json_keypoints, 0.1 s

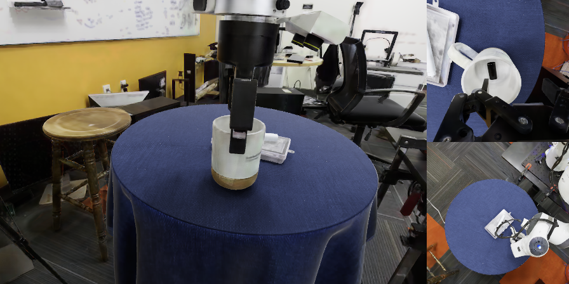R 538 174 103, 0 1 -100, -26 97 1, 88. Camera 467 502 263, 28 -85 -45, -94 -33 4
{"arm": {"points": [537.9, 172.7, 223.1, 551.8, 121.6, 102.7, 524.0, 225.5, 103.5]}}

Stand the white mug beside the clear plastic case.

{"arm": {"points": [537.3, 172.6, 242.9, 551.2, 121.1, 122.7, 523.3, 225.4, 123.2]}}
